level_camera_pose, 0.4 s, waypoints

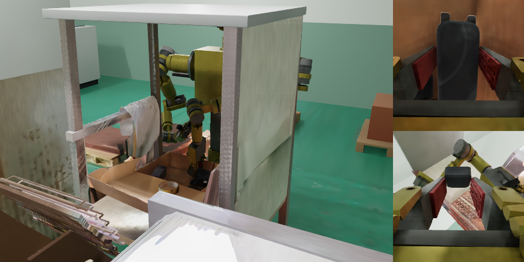R -28 664 1877, 28 -49 -82, -42 71 -57, 32. L 3 824 1688, 0 92 39, 52 -34 79, 51. Camera 863, 0 34 94, 100 0 0
R493666719528451418458571443032 L501706672500592539552466579051

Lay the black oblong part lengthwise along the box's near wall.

R493667719529451418458571443000 L501708672500592539552467579015
